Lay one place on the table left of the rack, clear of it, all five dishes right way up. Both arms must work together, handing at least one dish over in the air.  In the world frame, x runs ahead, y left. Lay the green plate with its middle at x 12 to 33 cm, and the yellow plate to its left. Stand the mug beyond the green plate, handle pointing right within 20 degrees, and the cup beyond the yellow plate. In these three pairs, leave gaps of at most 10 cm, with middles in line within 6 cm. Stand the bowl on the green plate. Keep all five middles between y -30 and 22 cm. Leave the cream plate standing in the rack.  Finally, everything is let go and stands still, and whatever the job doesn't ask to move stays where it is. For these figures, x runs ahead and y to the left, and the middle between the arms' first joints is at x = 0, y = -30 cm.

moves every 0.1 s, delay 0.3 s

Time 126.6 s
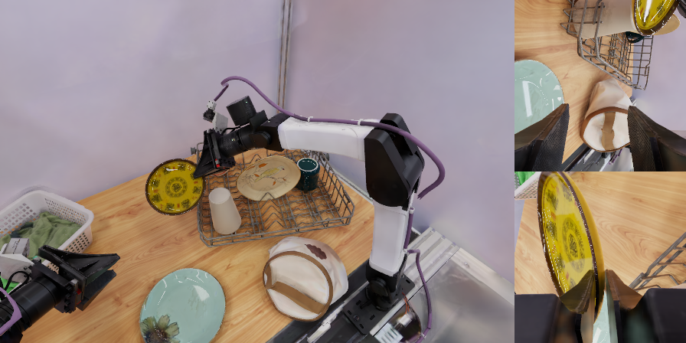C543 R458617374411545505538570561007 L426621317530535589538410523046

R488461484496506519493 L497476519507495502500
R489461486498505518493 L498476518507496502500
R490459489499504517493 L497478516507496502500
R492457494502504516493 L497482513506497502500
R493457495503503515493 L498484511506497502500
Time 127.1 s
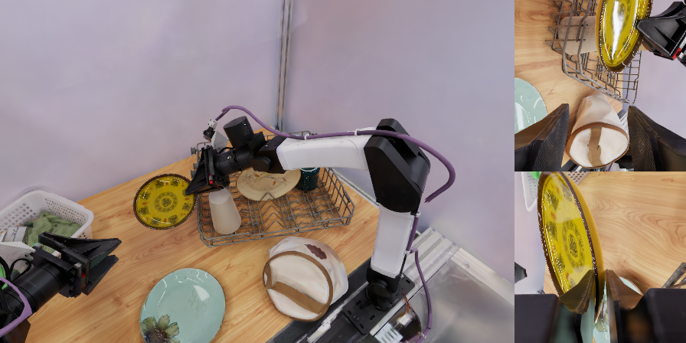C543 R454621365409541504538580547007 L426616322525532591536409522046

R494458495503503515493 L498484511506498502500
R494459493503502515493 L499483511506498502500
R495461492503502514493 L499482512506498502500
R495462492503502514493 L499482512506498502500
R495460495504502514493 L499483511506498502500
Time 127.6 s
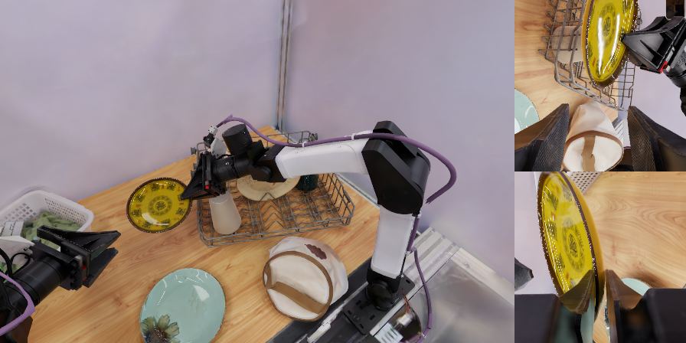C543 R452622361407537504536585539007 L426614324522530593535409521046

R496458498505502514493 L498485509506498502500
R497457500506502514493 L498487508505499502500
R497457501507501513493 L499487507505499502500
R498458500507501513494 L499488507505500502500
R498458500507501512493 L499488507505500502500
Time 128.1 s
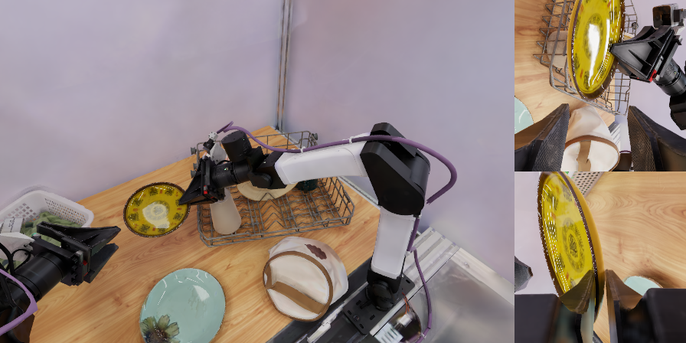C543 R451623358407536504535587535007 L426612326521528594535408520046

R498461500506500512493 L499489506504500502500
R498471500505500509493 L499493505503500502500
R497486501503500505493 L499497503
R498499501
R499504501 L500503500
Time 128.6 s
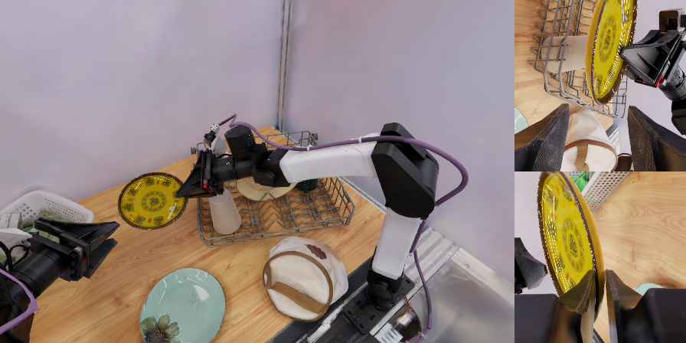C543 R451614358404528507528588538007 L426609327520525595536408517046

R499505501 L500503500
R499505501 L500503500
R499505501 L500503500
R499505501 L500503500
R499505501 L500503500
R499505501 L500503500
R499505501 L500503500
R499504501 L500503500
R499504501 L500502500
R500502500
hold
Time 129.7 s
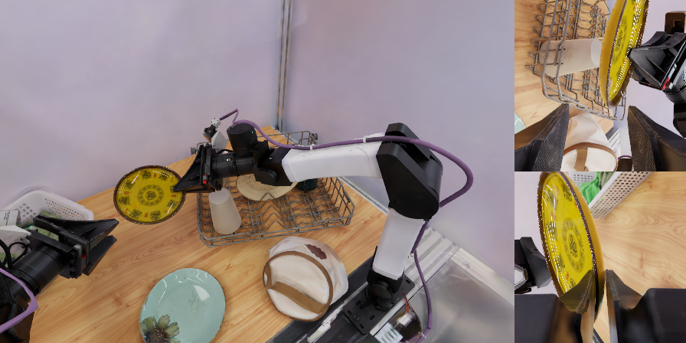C543 R451611358403524507525588540007 L426608328520524595537408516046

hold
hold
hold
hold
hold
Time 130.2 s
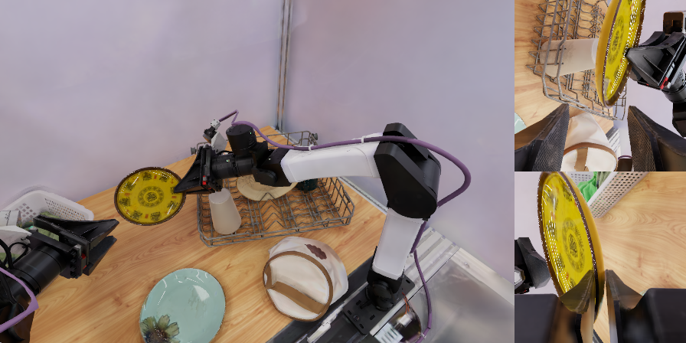C543 R451613358403525507526588539007 L426609328520525595537408516046

R500498500
R500498500
R500498500 L502503510497499501500
R500498500 L504505520495499503500
R500498500 L506508529495498504496
R500498500 L505510531496498504500
R500498500 L503512527497497503500
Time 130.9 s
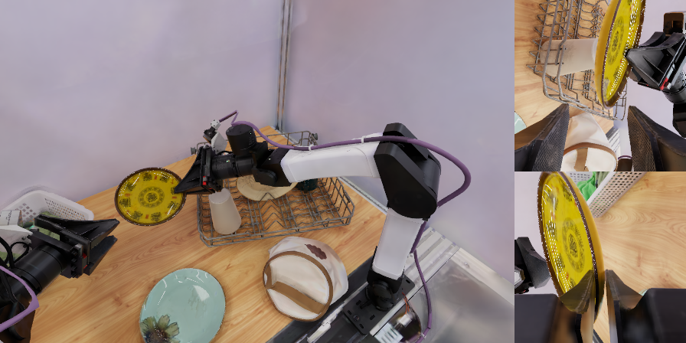C543 R451613358404526507526588539007 L426609329520526595537409517046

R500498500 L502510524499497503500
R500498500 L500505518501497503500
R500498500 L499500515503497503500
L497494511504497503500
L496491510505498502500
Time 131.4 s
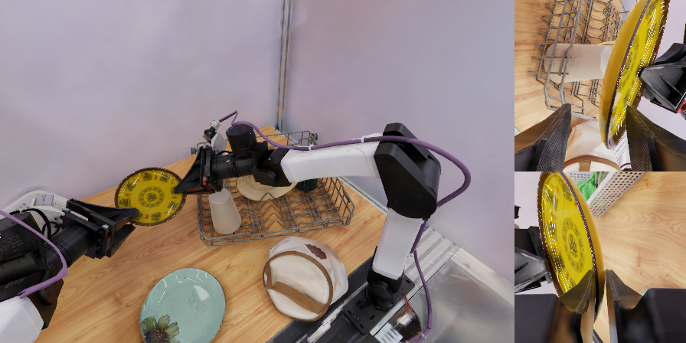C543 R451613358404526507526588539007 L431614339520533592538411524043

L497490507505498502485
L497491506505499501485
L497492505504499501489
L498492504504499501500
L498492504503499501500
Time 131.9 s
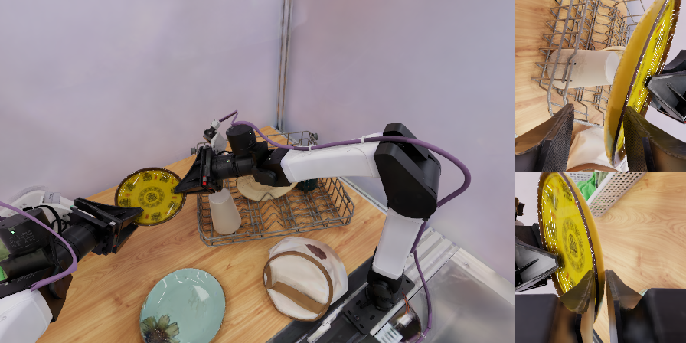C543 R451613358404526507526588539007 L431616342519534592539411525039

L498492503503499500500
L499494502502499500472
L499496501502500500472
L500499500501500500483
L499500500500500500492
